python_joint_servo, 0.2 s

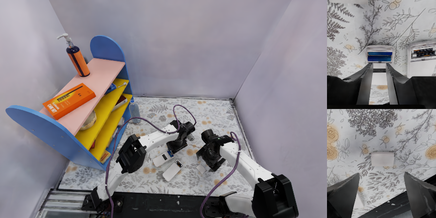R joints 19 79 51 -59 8 68, 199 -227 65, 10 -12 -99, -76 -65 1, 74. L joints -53 135 119 -70 0 4, 271 -41 45, 4 -4 -100, -83 -56 -1, 21. Camera -75 8 859, 64 1 -77, 4 -100 1
right.servo_j([0.328, 1.376, 0.887, -1.027, 0.135, 1.191])
right.gripper.move(0.074)
left.servo_j([-0.920, 2.357, 2.078, -1.226, -0.004, 0.066])
left.gripper.move(0.021)

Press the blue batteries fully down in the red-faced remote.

left.servo_j([-0.920, 2.355, 2.080, -1.227, -0.001, 0.069])
